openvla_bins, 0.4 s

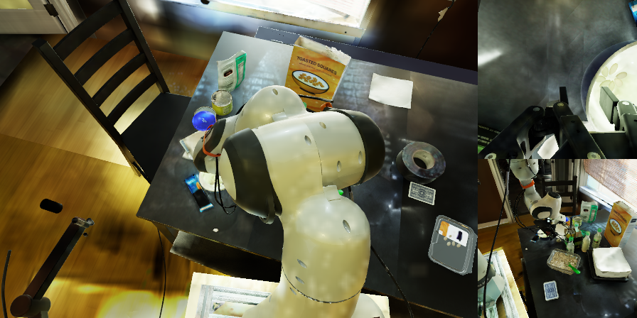R -27 60 1072, -19 46 87, -98 -3 -21, 38. Camera 1035, 0 -46 -89

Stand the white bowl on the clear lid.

128 128 128 128 128 128 0
